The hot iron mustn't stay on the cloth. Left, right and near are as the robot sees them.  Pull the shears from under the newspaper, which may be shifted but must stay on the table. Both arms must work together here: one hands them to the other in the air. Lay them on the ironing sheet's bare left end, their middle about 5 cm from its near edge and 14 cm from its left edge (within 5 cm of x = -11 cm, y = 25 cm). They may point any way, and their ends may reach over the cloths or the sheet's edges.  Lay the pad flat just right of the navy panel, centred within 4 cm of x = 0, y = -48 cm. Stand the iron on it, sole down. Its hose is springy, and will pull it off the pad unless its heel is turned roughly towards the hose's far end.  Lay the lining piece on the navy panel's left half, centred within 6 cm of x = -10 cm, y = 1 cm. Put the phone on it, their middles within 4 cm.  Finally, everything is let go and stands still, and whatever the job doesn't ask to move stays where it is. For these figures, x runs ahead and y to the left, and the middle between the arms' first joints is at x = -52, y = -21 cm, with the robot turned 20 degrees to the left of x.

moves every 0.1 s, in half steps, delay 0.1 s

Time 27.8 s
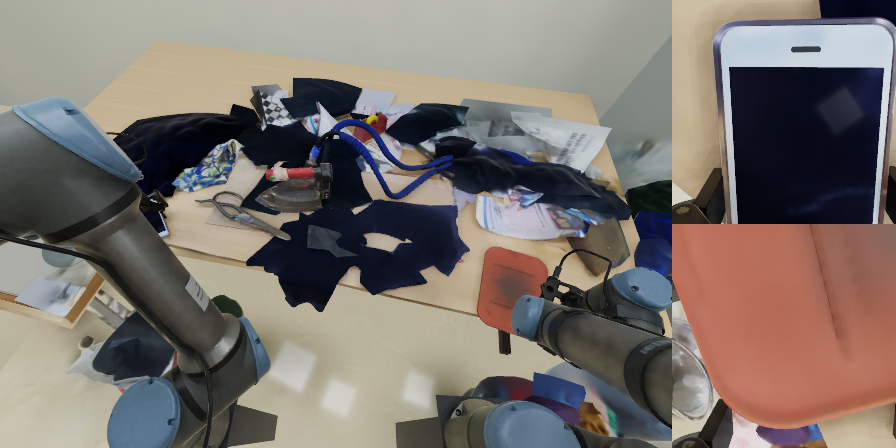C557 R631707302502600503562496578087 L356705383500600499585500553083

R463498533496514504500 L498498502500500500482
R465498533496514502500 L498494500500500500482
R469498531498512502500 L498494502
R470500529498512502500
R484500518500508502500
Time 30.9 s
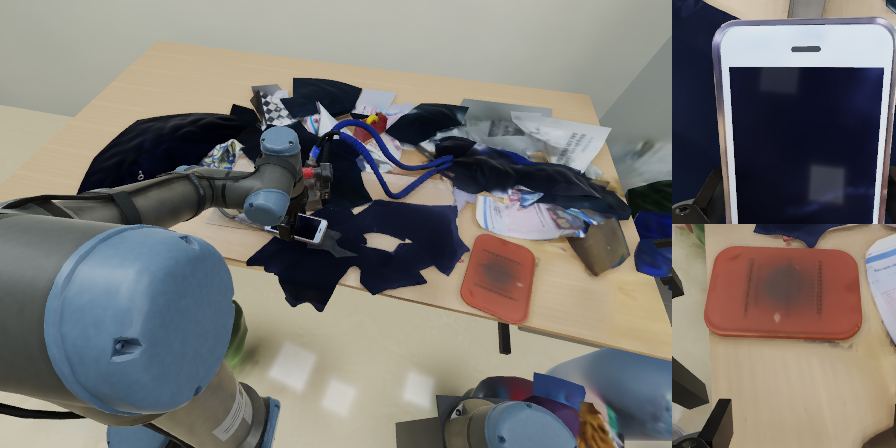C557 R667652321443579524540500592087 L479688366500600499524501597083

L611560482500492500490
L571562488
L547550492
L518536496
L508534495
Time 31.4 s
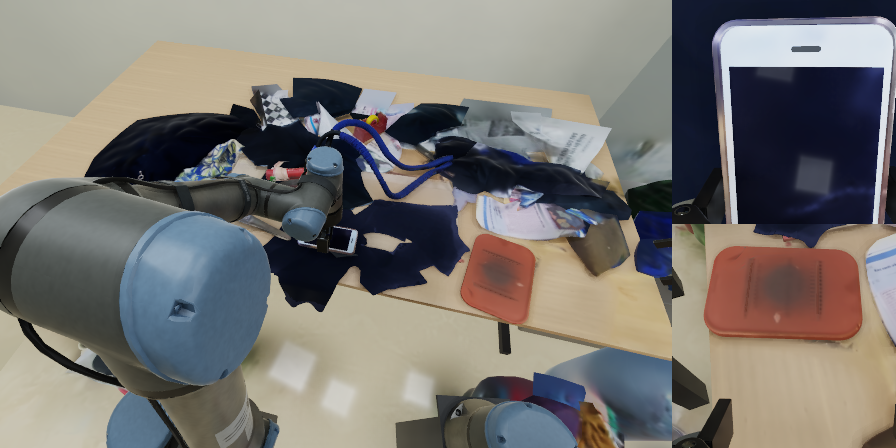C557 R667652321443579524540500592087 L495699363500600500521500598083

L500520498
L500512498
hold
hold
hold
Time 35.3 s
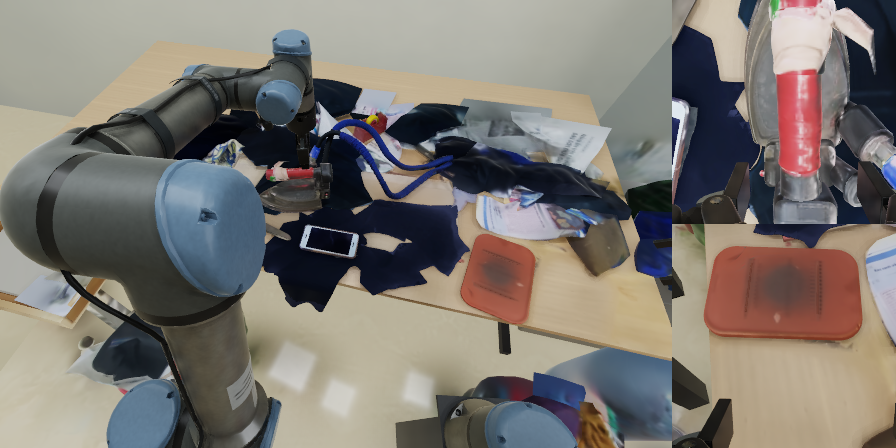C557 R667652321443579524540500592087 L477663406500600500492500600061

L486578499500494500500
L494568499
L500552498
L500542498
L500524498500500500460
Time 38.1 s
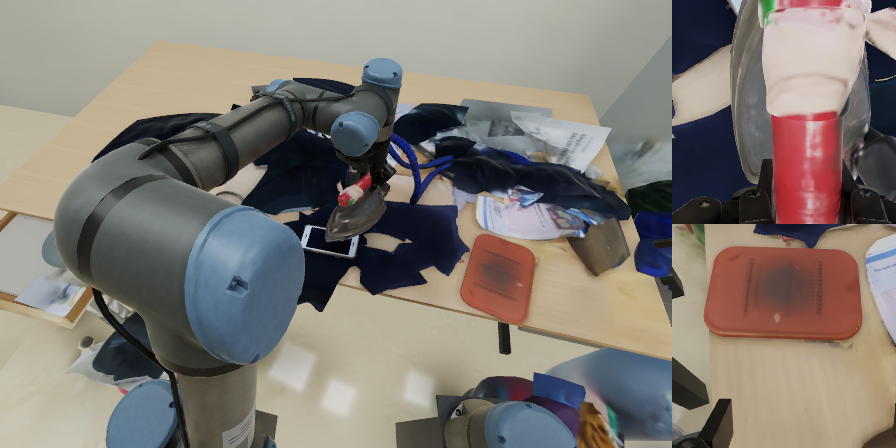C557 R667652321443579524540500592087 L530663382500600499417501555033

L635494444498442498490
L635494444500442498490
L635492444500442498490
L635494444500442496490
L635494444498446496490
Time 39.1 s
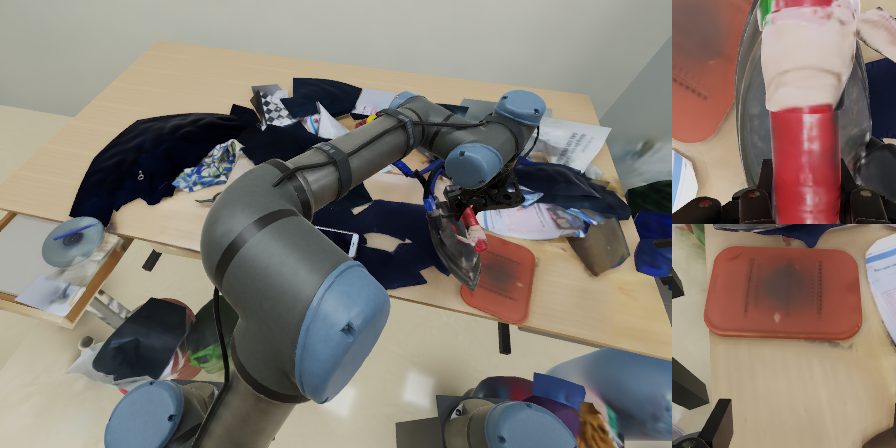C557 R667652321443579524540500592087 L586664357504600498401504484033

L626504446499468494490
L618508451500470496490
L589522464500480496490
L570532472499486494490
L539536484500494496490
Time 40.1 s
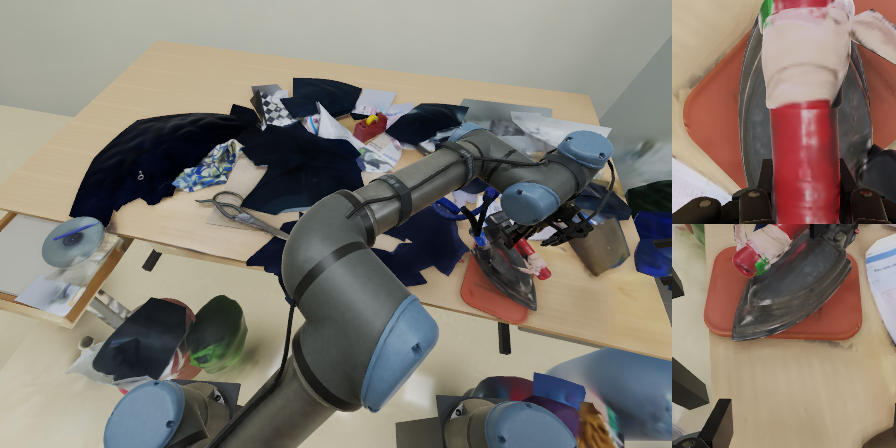C557 R667652321443579524540500592087 L612675346509600499407507463033

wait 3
L502498498
hold
hold
L502500498500500498537
L502500498500500498537
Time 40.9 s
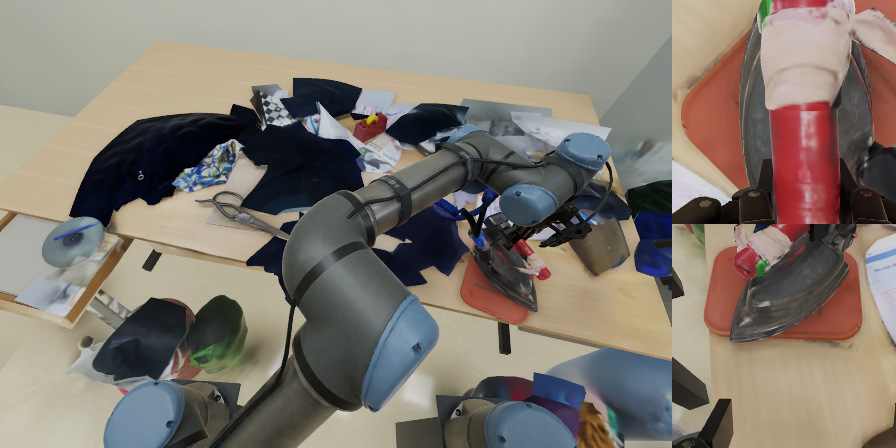C557 R667652321443579524540500592087 L612676346509600498407507463033

L502500498500500498537
L500496502500500500526
L500474502500500500514
L500452502
L496426498
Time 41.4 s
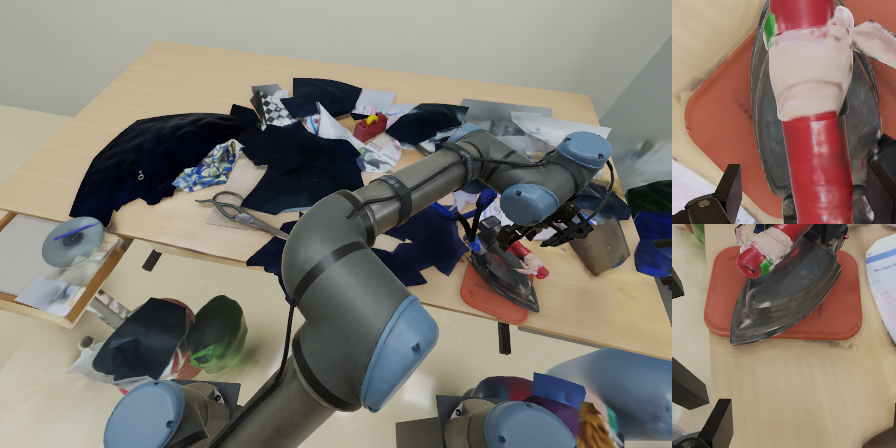C557 R667652321443579524540500592087 L613671346509600498407508463070

L494410499
L470394483498500502500
L451388468496500504500
L425404449495500507500
L418428441495502509500
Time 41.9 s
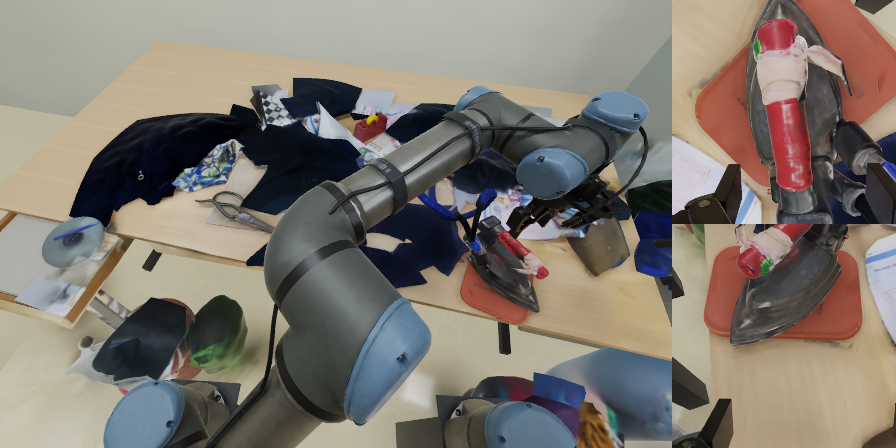C557 R667652321443579524540500592087 L605649341507600496407505463070

L429456448495502509500
L448464462497500506500
L476486480
L489494491
hold
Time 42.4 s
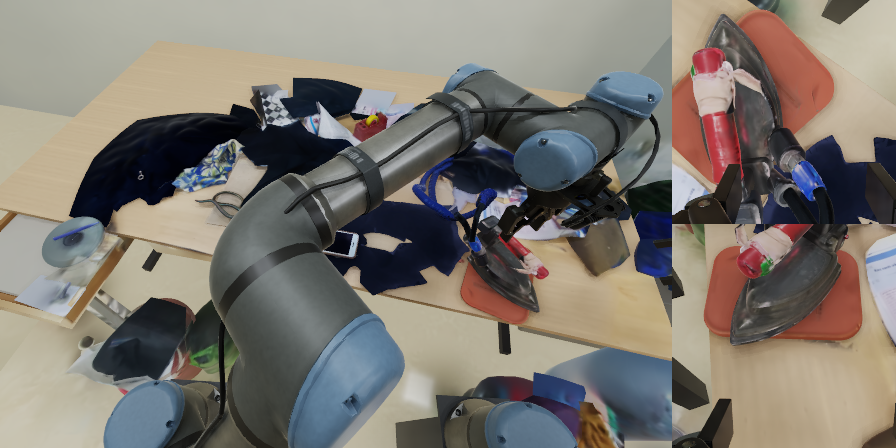C557 R667652321443579524540500592087 L595642333503600494407500464070

hold
hold
hold
hold
hold
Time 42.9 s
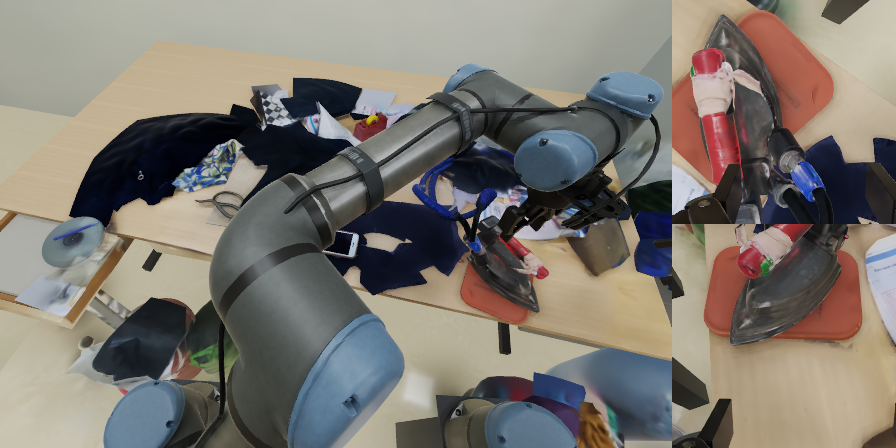C557 R667652321443579524540500592087 L595642333503600494407500464070

hold
hold
hold
hold
hold
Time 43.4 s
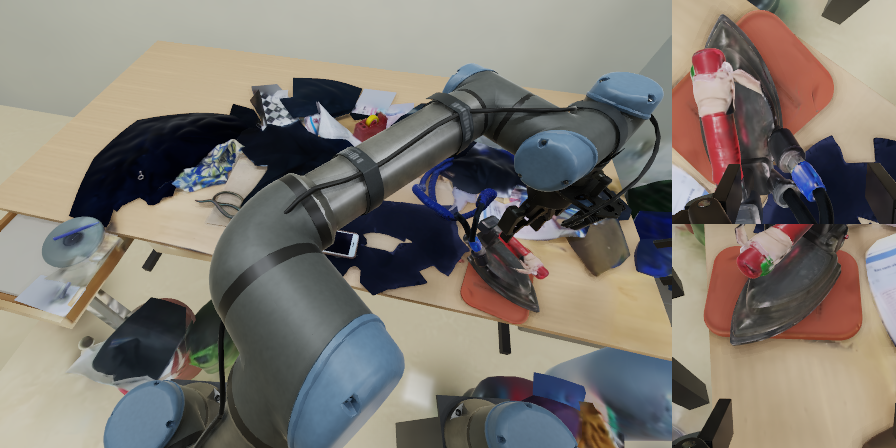C557 R667652321443579524540500592087 L595642333503600494407500464070

hold
hold
hold
hold
hold
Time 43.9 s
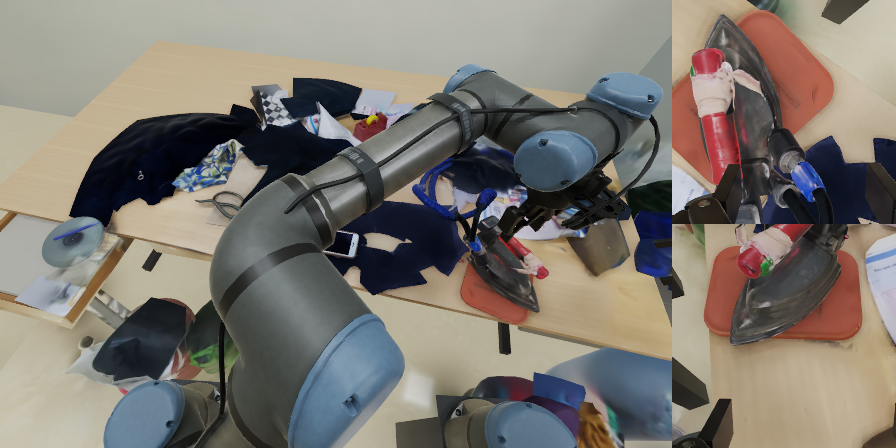C557 R667652321443579524540500592087 L595642333503600494407500464070

done
